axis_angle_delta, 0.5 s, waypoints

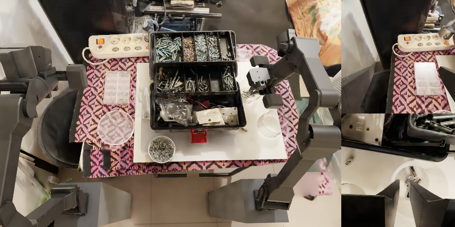R 357 -291 77, -5 33 -94, 99 13 0, 12. L 349 308 257, 77 -1 -64, -2 -100 0, 86. Camera -20 15 848, 36 -2 -93, -2 -100 1

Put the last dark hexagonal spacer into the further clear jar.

right position: -10.7 0.4 -1.3; rotation: -0.17 0.04 -0.99 10.7; gripper: 2.5
left position: 0.0 0.0 0.0; rotation: 0.76 -0.49 0.42 0.1
